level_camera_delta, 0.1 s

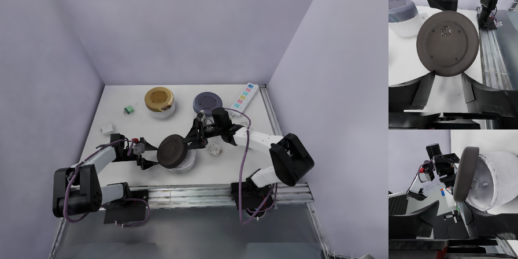R -20 683 330, -95 30 -9, 31 95 1, 66. L -179 769 301, 96 22 17, 17 1 -98, 72. Camera 857, 1 86 51, 100 -2 0

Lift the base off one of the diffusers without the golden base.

R508506498501500494501 L496511498499501503499
